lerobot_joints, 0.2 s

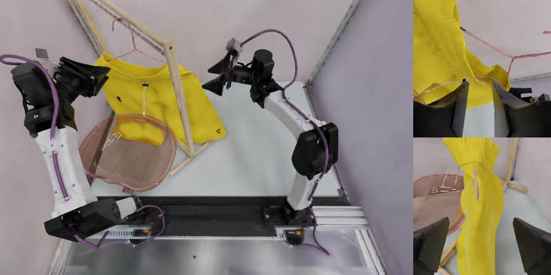R joints 21 108 96 17 -56 6, 434 17 360, 22 97 5, 98 -22 -4, 86. L joints 25 72 90 -30 33 -52, 357 346 451, 97 -14 -17, 7 -54 84, 31. Camera -121 3 852, 51 3 -86, 1 -100 -3
{"right_j1.pos": 21.0, "right_j2.pos": 108.3, "right_j3.pos": 95.6, "right_j4.pos": 16.6, "right_j5.pos": -55.9, "right_j6.pos": 5.7, "right_grip.pos": 100, "left_j1.pos": 24.7, "left_j2.pos": 71.7, "left_j3.pos": 90.0, "left_j4.pos": -30.3, "left_j5.pos": 32.9, "left_j6.pos": -51.8, "left_grip.pos": 36}

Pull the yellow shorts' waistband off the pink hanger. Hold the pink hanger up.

{"right_j1.pos": 21.0, "right_j2.pos": 108.4, "right_j3.pos": 95.7, "right_j4.pos": 17.6, "right_j5.pos": -55.9, "right_j6.pos": 5.5, "right_grip.pos": 100, "left_j1.pos": 24.8, "left_j2.pos": 71.4, "left_j3.pos": 90.1, "left_j4.pos": -29.9, "left_j5.pos": 33.4, "left_j6.pos": -51.6, "left_grip.pos": 35}
